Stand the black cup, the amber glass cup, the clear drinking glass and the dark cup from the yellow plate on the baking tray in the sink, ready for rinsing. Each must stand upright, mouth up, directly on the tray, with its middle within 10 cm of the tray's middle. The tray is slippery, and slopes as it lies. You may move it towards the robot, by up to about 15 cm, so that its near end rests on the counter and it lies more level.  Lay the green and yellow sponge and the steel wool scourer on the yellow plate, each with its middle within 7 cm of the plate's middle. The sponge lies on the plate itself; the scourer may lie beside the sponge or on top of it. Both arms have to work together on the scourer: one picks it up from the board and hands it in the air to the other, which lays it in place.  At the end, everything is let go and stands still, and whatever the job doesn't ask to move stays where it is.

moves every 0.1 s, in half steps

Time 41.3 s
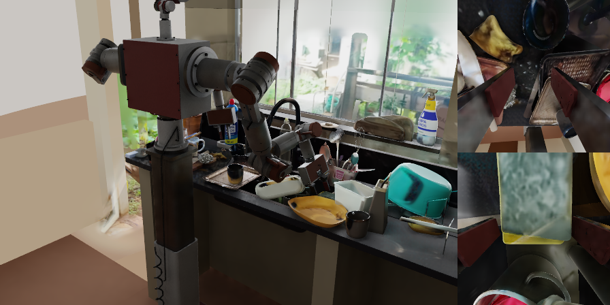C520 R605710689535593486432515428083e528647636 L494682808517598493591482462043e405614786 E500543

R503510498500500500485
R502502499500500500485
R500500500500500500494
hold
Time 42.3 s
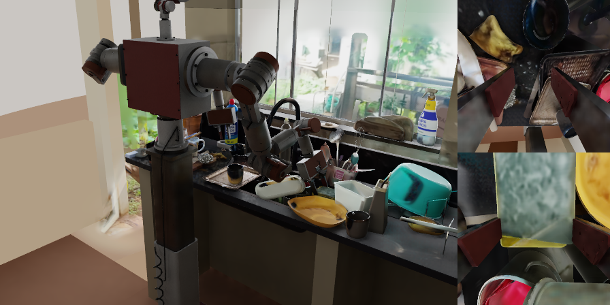C520 R602703690535593487433515427073e527648636 L494682808517598493591482462043e405614786 E500543

R461434490500490500500
R446424479500484500500e483516468
R439418477501482502500e487518464
R438416475500480500500
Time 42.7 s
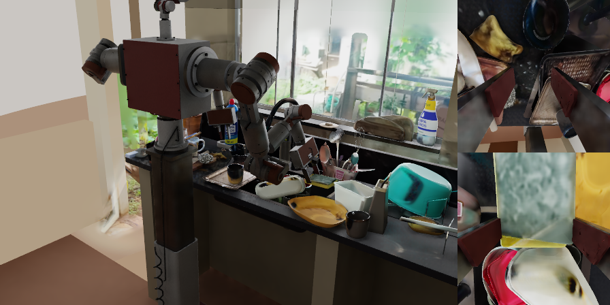C520 R591686685536593491443514419073e523650632 L494682808517598493591482462043e405614786 E500543

R438414475502480499500
R436414474502480499500
R446428479500484500500
R454442483500486500500e519502495
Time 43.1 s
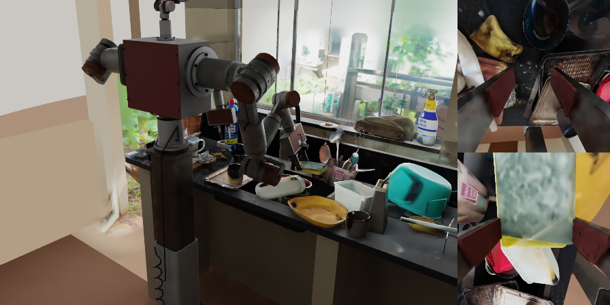C520 R578670680537593496455515412073e520652629 L494682808517598493591482462043e405614786 E500543

R477468490500492500500e522502493
R499492498
hold
hold
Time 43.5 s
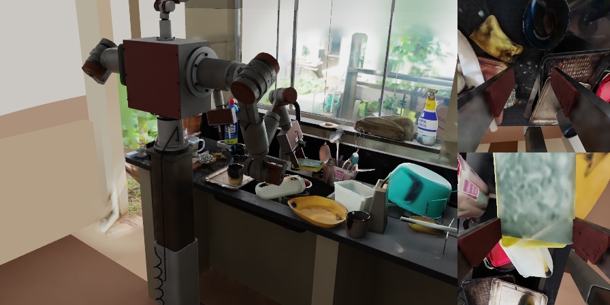C520 R576667680537593497457514411073e522652627 L494682808517598493591482462043e405614786 E500543

hold
R505514491e495504487
R516556465e478518449
R525602432500498503500e457528406
R529628404e447528379
